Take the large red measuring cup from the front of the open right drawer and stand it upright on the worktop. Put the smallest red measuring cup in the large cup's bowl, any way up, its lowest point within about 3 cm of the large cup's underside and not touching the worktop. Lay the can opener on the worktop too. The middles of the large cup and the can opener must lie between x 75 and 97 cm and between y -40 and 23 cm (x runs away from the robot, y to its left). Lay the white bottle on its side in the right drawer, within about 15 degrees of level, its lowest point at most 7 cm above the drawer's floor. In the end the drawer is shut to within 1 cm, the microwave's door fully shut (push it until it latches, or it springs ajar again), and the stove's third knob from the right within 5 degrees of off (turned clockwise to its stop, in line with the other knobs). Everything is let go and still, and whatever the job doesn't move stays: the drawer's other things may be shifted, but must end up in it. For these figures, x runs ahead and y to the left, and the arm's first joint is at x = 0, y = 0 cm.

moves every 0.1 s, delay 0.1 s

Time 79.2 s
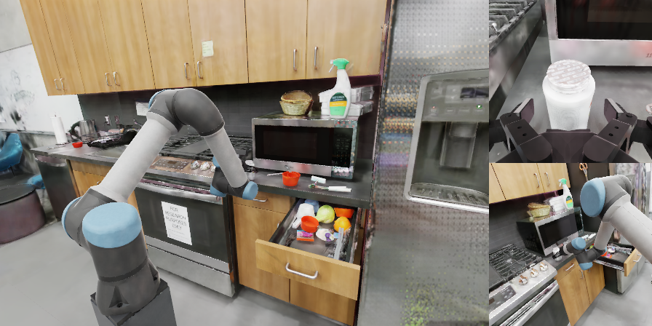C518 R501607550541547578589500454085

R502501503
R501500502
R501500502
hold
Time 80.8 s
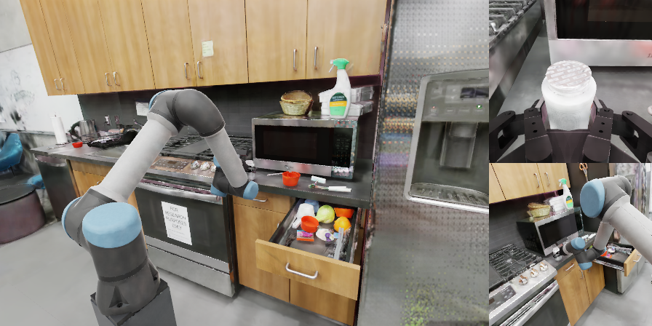C518 R502607551541547578589500454050

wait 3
R499482495498500501490
R499464490497500502490
R497457476491500504490
R497464466487500507490
R496469458484500508490
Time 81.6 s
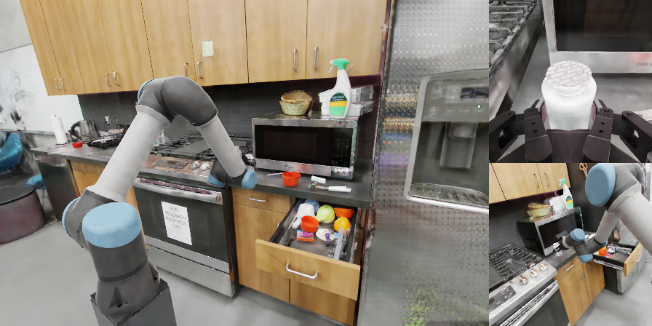C518 R501595544538557573589500454050

R496470457485500509490
R495471457484500508490
R495471457484500508490
R496470457484500508490
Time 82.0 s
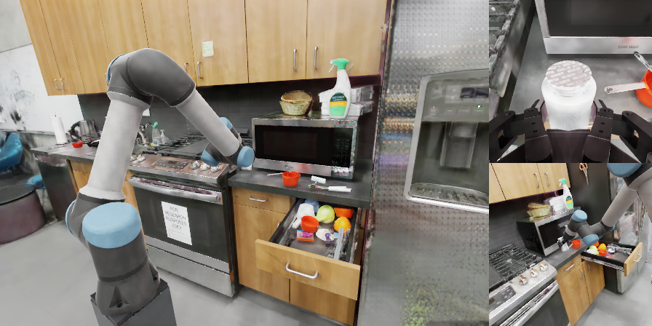C518 R499584529531575559589500454050

R496470457484500509490
R498481472490500506490
R500492489496500502490
R502500500
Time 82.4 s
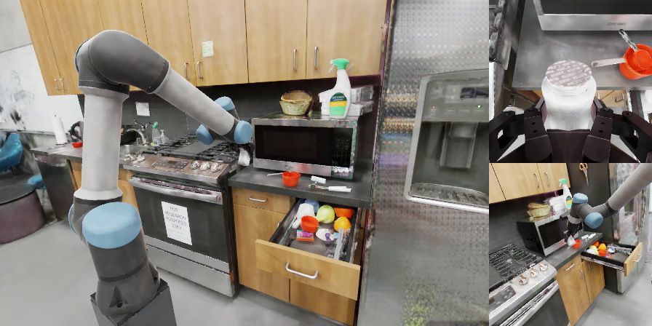C518 R497576518525584548589500454050

R502501500
R502501500
R502501500
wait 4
R506505497498500500490
R523519485493502501490
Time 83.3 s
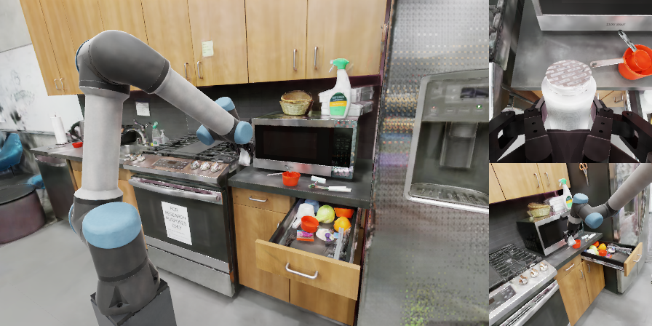C518 R499578517525585546588499453050

R546539467484504503490
R565557446476506505490
R575568427470506508490
R575573408467505512490
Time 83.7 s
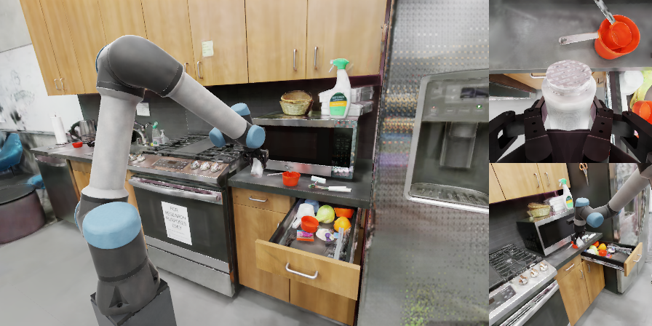C518 R523598496521596517586491449050

R569572395466504516490
R558567386466502519490
R545558386469500522490
R532548393474499523490
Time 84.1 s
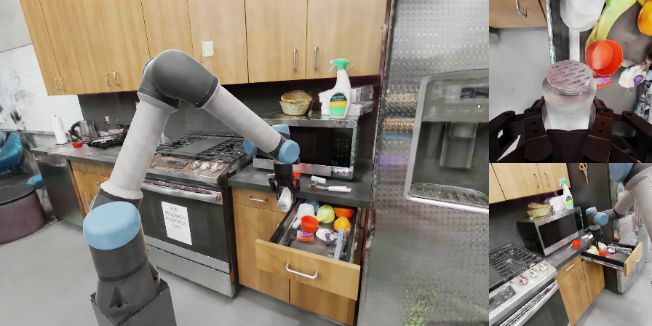C518 R542620461501598480587489451050

R521537407479499522490
R512526428485499517490
R506515455491499512490
R502506480496499505490
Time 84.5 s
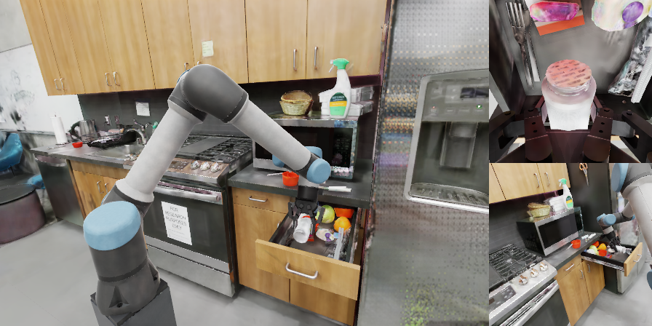C518 R549630433479589459589499453050

R500502495
hold
hold
hold
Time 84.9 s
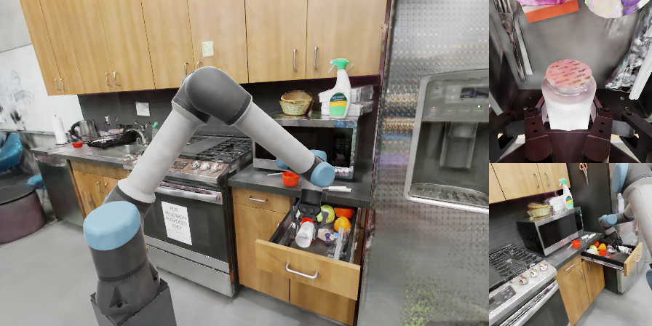C518 R549631432479588458589500454050

hold
R499506500
R499512500
R499517500
R499516500
R499515500
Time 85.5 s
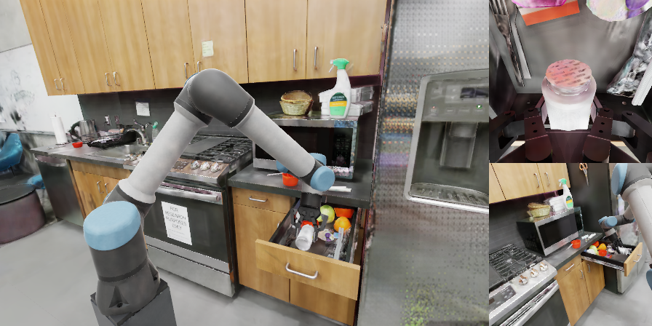C518 R549635432479588458589500454050

R498514500
R498512500
R499511500
R499510500
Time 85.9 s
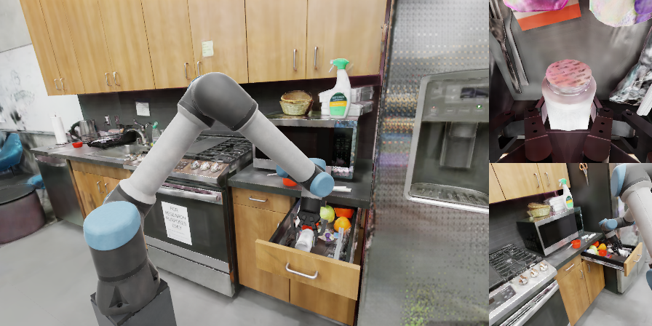C518 R549639432479588458589500454050

R499510500
R499509500
R499508500
R499508500
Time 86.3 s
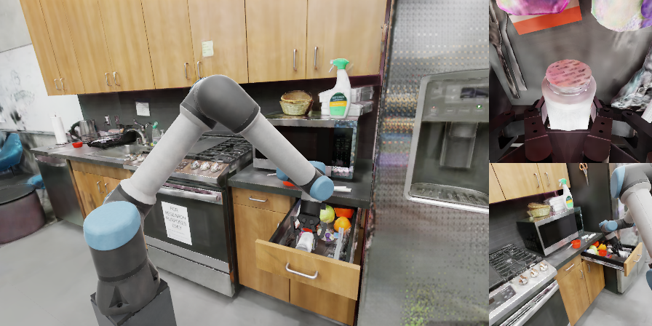C518 R549642432479588458589500454050

R499507500
R499507500
R499506500
R499506500
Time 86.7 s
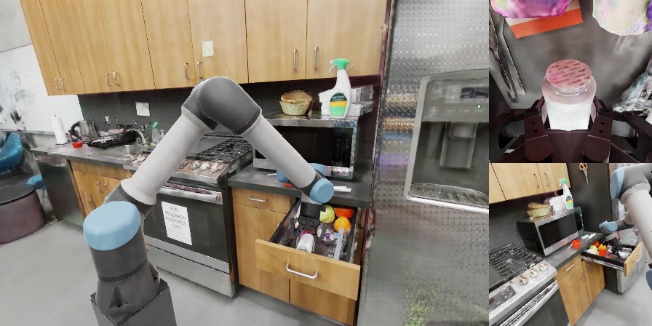C518 R549644432479588458589500454050

R499505500
R499505500
R499504500
R499504500
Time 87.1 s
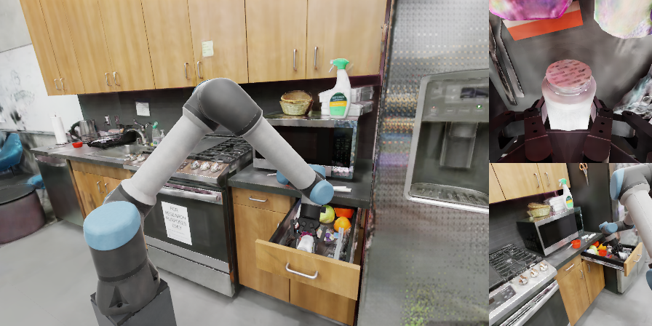C518 R549646432479588458589500454050

R499504500
R499504500
R499504500
R499504500
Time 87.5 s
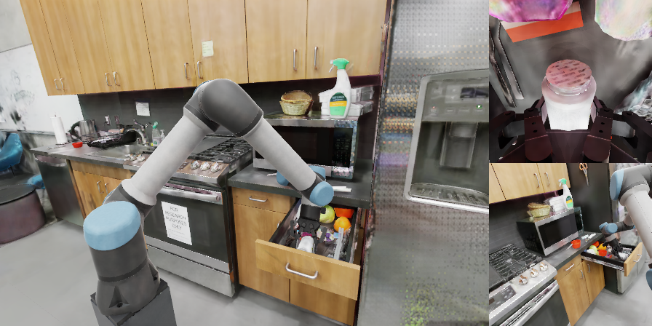C518 R549647432479588458589500454050

R499505500
R499504500
R499504500
R499504500
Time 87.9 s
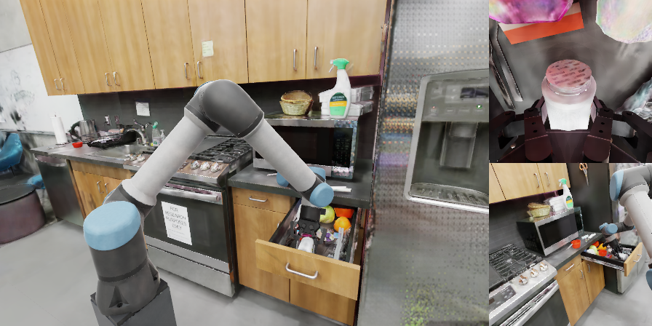C518 R549647432479588458589500454050

R499503500
R499502500
hold
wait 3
R499501500500500500522
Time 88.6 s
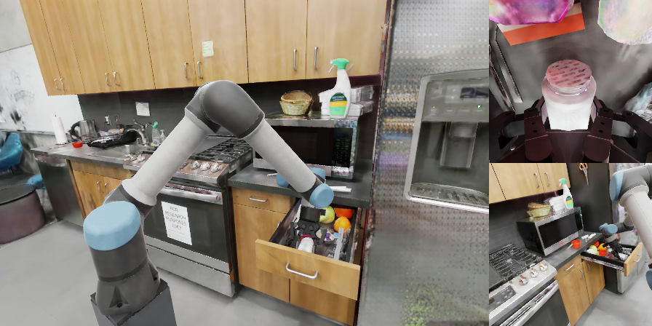C518 R549648432479588458589500454050

R499500500500500500522
R500500500500500500522
R500500500500500500515
hold
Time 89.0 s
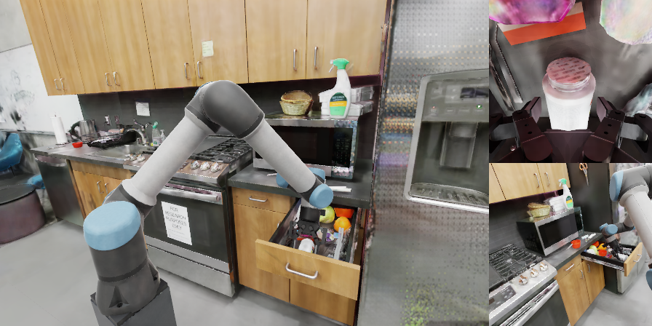C518 R549648432479588458589500454072

hold
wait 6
R503478504
R505457508
R503446502504500498493
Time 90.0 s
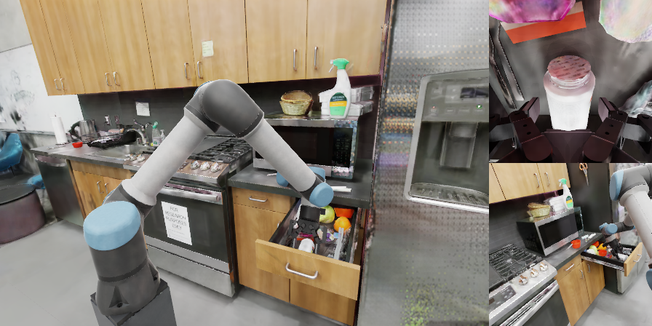C518 R549642433478588458589500454072

R499452494508500496493
R494462482513500493481
R492469477516500491487
R490474471518500490476
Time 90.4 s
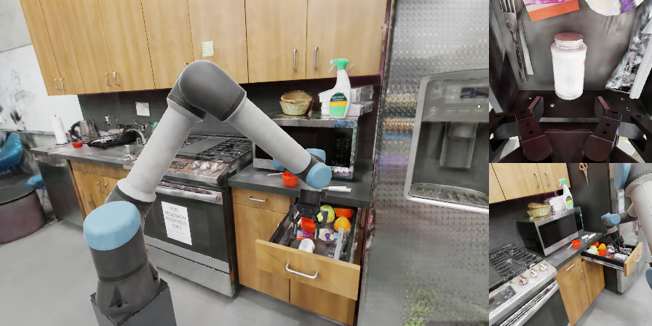C518 R547627427486595473589500454051

R490475470518500490487
R489475469518500490476
R489475470518500490487
R489475470518500490475
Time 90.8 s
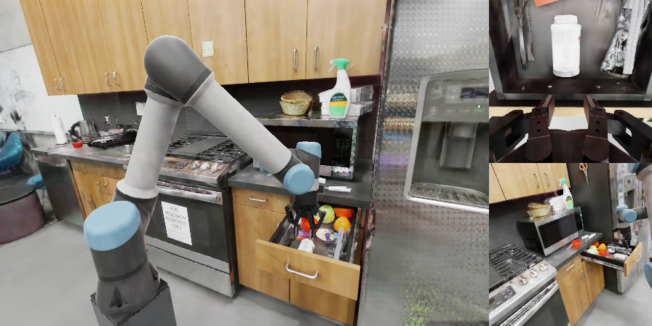C518 R543619417496600493589500454026

R489475469518500490487
R489475469518500490476
R489475469518500490487
R493484481511500494489
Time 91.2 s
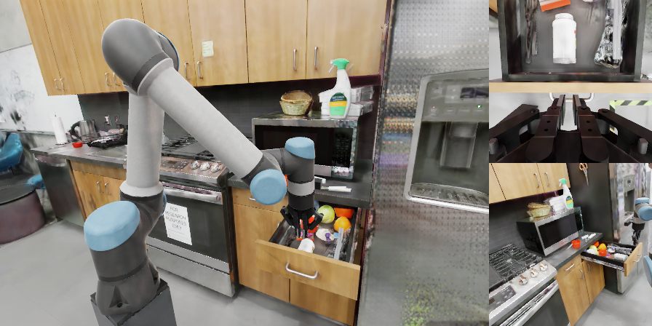C518 R539611406508598516589500454001

R497492491505500497500
hold
hold
hold
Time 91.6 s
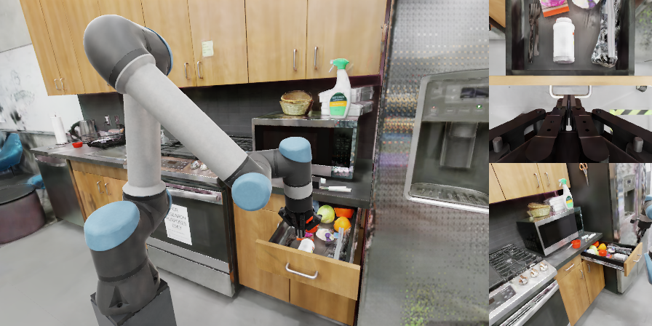C518 R538609404510597520589500454001

hold
R501508498
R502532491
R500561483499500501499
R493582478
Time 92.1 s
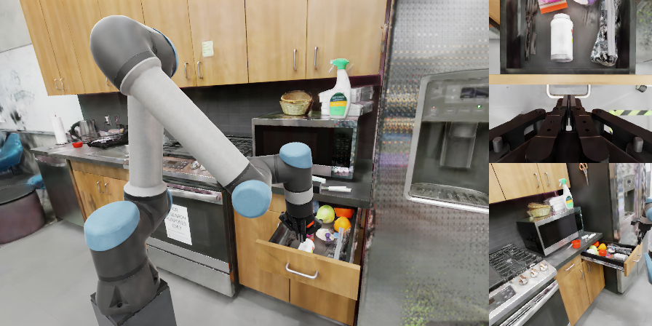C518 R539623400511597520589500454001

R486584478
R481573482499500501499
R484548488
R491523495
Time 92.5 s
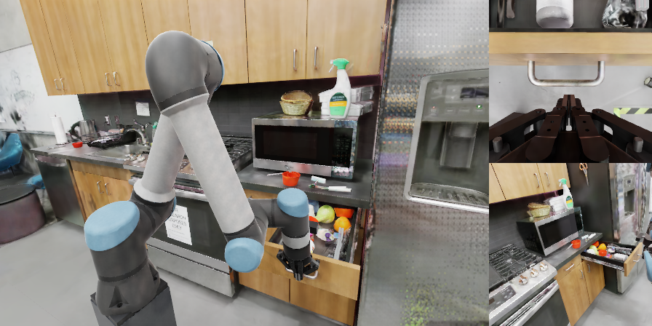C518 R534645394510598519589500454001

R497507498
R499502500
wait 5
R502500505
R505500511
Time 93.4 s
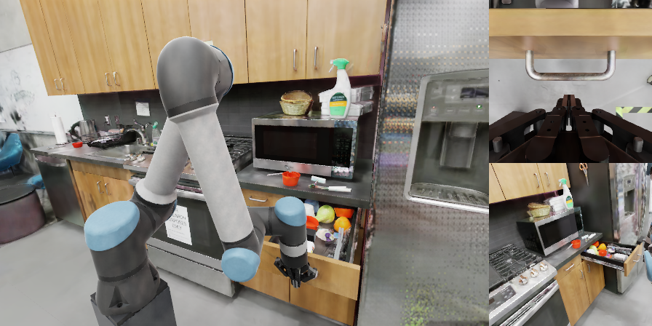C518 R533646394510598519589500454001

R508500515501500499499
R508501515
R508501514
R508500515501500500499
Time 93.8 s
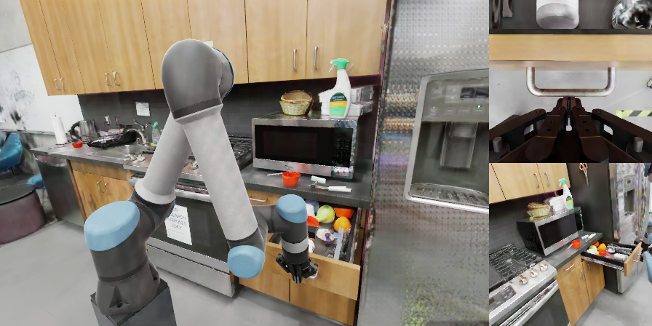C518 R536647399510598519589500454001

R509500515
R507500512
R507500512502500499499
R507499513
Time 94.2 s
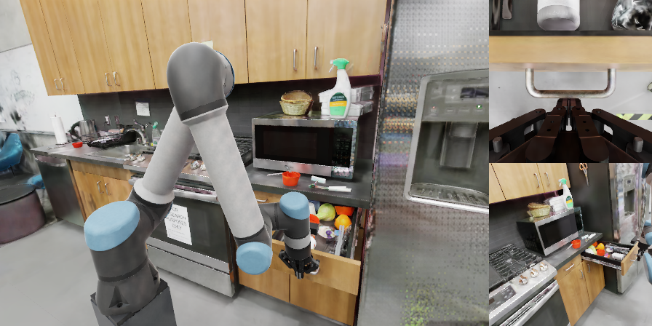C518 R538647403510597520589500454001

R509499516503500498499
R509499517
R509500517
R509500517502500499499
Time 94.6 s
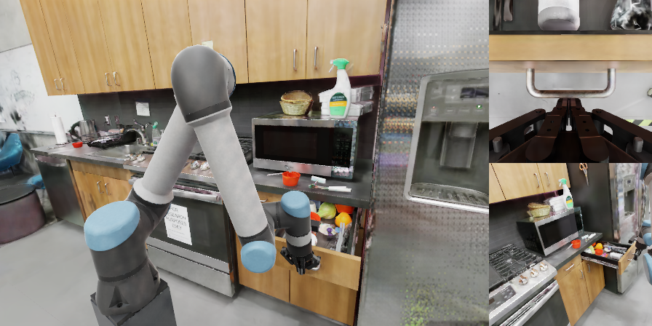C518 R541647409512597522589500454001

R509500516
R507500512502500499499
R507499512502500499499
R507499513
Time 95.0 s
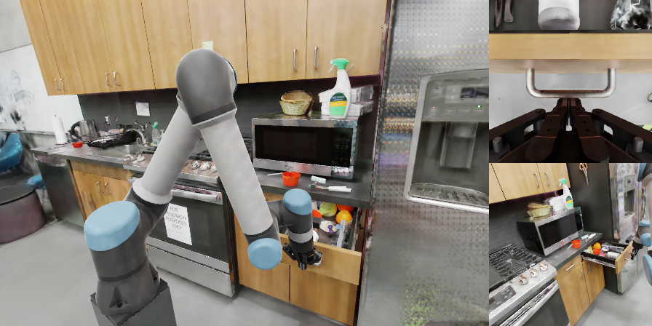C518 R543647414513596525589500454001

R509499516502500498499
R510499517502499498499
R510500517503499498499
R510499517
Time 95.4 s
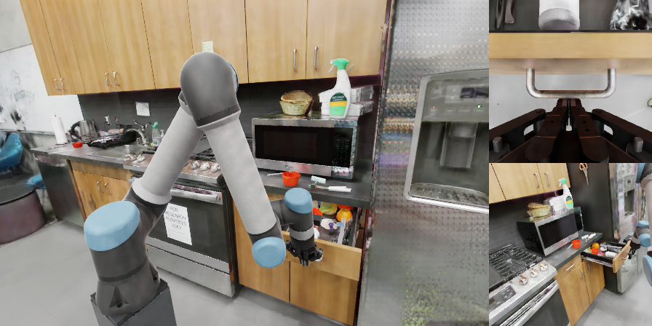C518 R546647419514595527589500454001

R509499516503500499499
R507499512
R507499512
R508499514502500499499
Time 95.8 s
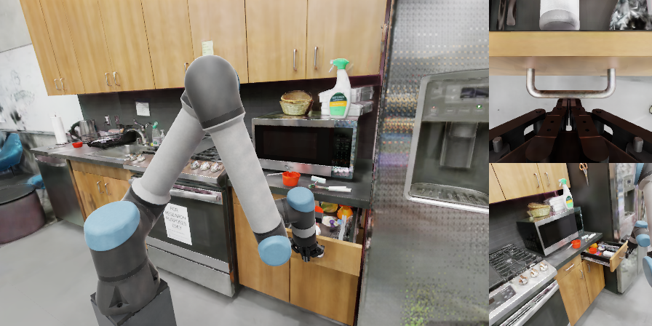C518 R548647423514595529589501454001

R509499517
R509499517502500498499
R509499517502500498499
R509499516502500498499
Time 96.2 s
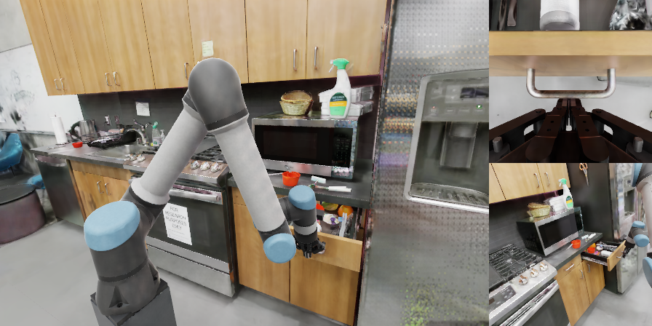C518 R551647429516594531589500454001

R509500516503500499499
R507499513
R507499513
R508499514502500498499
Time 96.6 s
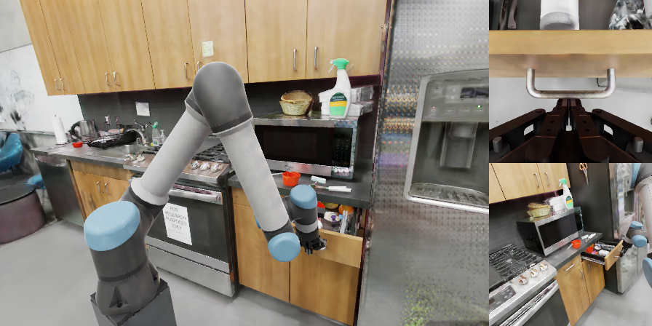C518 R553647433516593533589501454001

R509499516
R509499517502500498499
R509499517502500499499
R510499517
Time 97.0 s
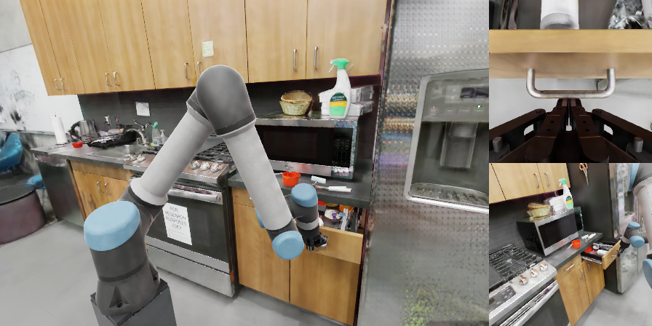C518 R556647438518592535589500454001

R509499516503500499499
R507499513
R507499513
R508499514502499499499
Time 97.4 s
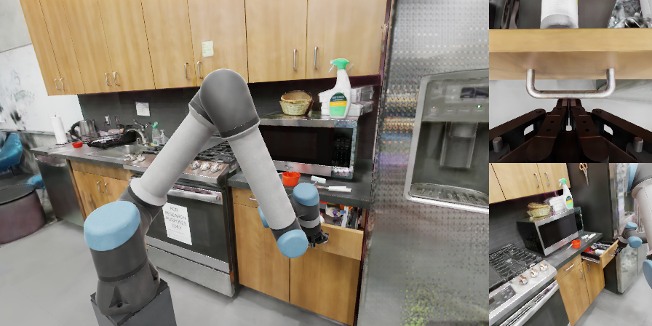C518 R558647442519591537589501453001

R509499516
R509499516502500498499
R509499517502500498499
R509499517502500498499
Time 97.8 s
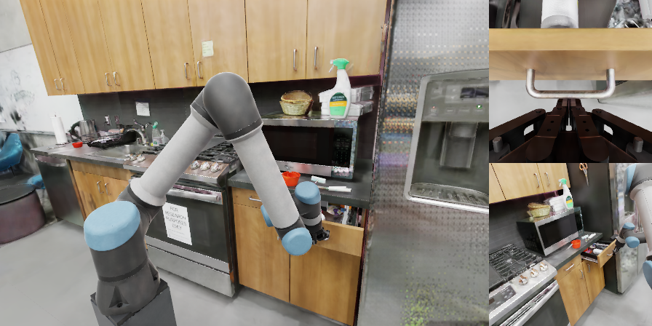C518 R561648448520590539589500454001

R509499517503500499499
R507499513
R507499513
R507499514501499498499
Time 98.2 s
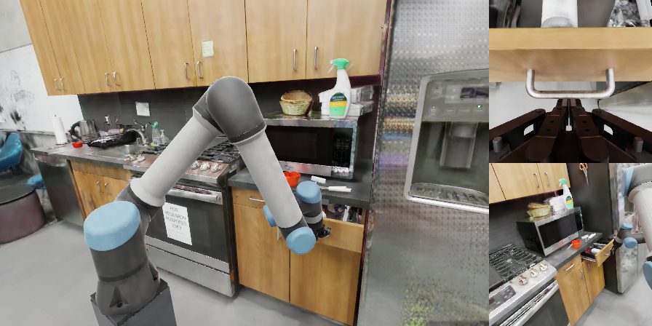C518 R564648453521589541589501454001

R509499516502499498499
R509499516503500498499
R509499517
R508499517502500499499
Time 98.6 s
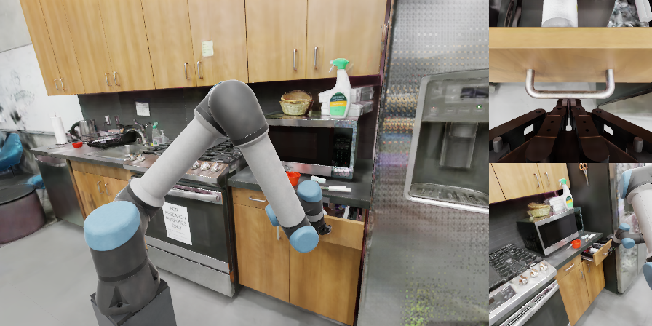C518 R566648457522588543589500454001

R508499517502500499499
R506499513
R507499513502500499499
R507499514
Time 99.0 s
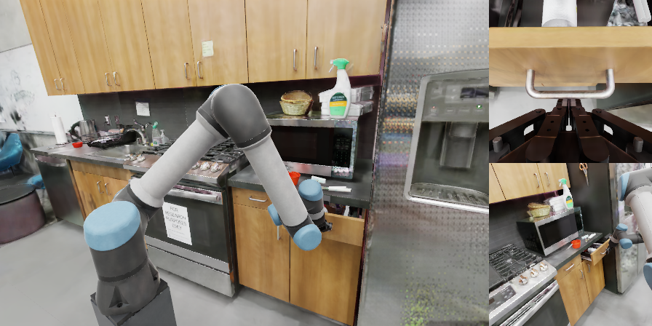C518 R569648463523587544588500453001

R509499517502499498499
R508499517502500498499
R508499517503500498499
R508499517
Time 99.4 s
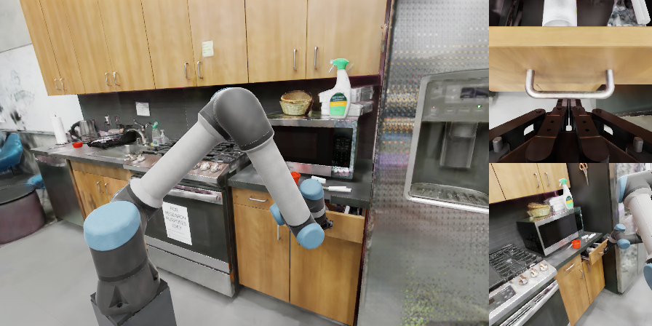C518 R571648467525585546588500453001

R509499517503499499499
R507499514
R506499513
R506499514502500499499
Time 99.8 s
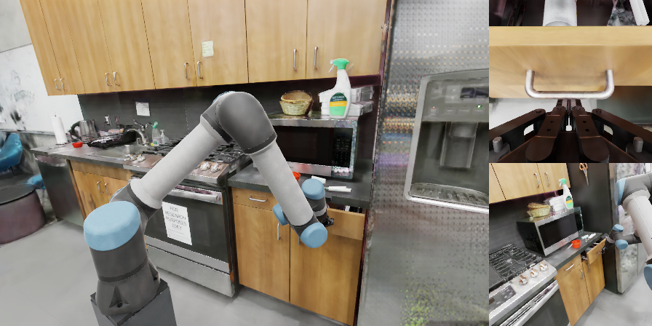C518 R574648472525584548589500454001

R508499517
R508499517503500498499
R508499517
R508499517
